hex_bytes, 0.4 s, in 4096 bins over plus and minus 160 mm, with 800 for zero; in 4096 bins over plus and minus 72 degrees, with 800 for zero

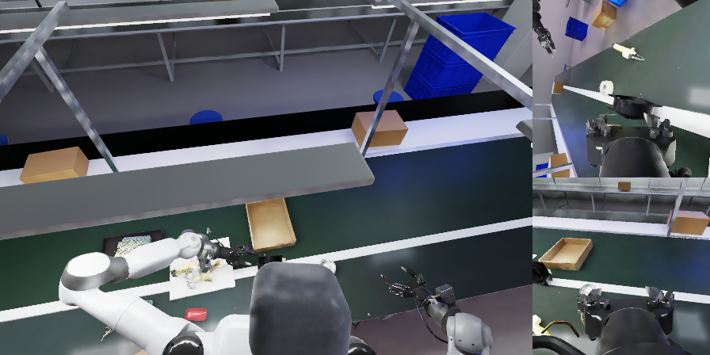R 479 999 358, -27 59 76, 94 -2 34, 88. L -48 1119 455, 83 56 4, -54 81 -24, 72. Camera 1257, 0 78 63, 100 -1 0

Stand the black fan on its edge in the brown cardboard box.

80080080080080080000080680A7EF7C7805C752E9
